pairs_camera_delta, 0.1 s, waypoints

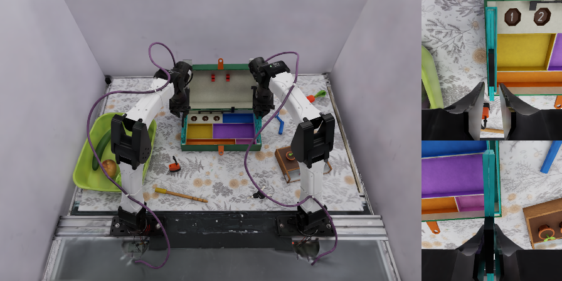R 191 -101 998, 4 29 95, 100 6 -6, 7. L -118 -108 1037, 2 20 98, 100 1 -2, 20. Camera 972, -3 -51 -86

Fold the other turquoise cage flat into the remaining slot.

R: position x=+0 y=+1 z=+12 rotation rx=-2.1 ry=-1.7 rz=-3.2 grip=-7 | L: position x=+0 y=+0 z=+0 rotation rx=-0.1 ry=+0.3 rz=-0.3 grip=+1
